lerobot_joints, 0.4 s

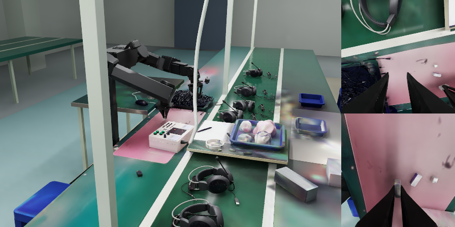R joints -68 -9 113 -98 -70 -18 69, 221 155 53, -1 9 -100, 100 9 0, 12. L joints 30 -65 -39 114 66 28 -78, 380 354 158, 26 -5 -96, -17 -99 0, 40. Camera 954 -1725 812, -33 88 -34, 94 35 0
{"right_j1.pos": -67.8, "right_j2.pos": -8.7, "right_j3.pos": 113.0, "right_j4.pos": -97.6, "right_j5.pos": -70.1, "right_j6.pos": -18.5, "right_j7.pos": 69.0, "right_grip.pos": 12, "left_j1.pos": 30.0, "left_j2.pos": -64.8, "left_j3.pos": -39.1, "left_j4.pos": 114.0, "left_j5.pos": 66.0, "left_j6.pos": 27.8, "left_j7.pos": -78.0, "left_grip.pos": 40}

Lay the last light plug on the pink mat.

{"right_j1.pos": -64.3, "right_j2.pos": -9.1, "right_j3.pos": 112.9, "right_j4.pos": -94.6, "right_j5.pos": -67.0, "right_j6.pos": -17.0, "right_j7.pos": 69.1, "right_grip.pos": 7, "left_j1.pos": 30.0, "left_j2.pos": -64.8, "left_j3.pos": -39.1, "left_j4.pos": 114.0, "left_j5.pos": 66.0, "left_j6.pos": 27.8, "left_j7.pos": -78.0, "left_grip.pos": 40}
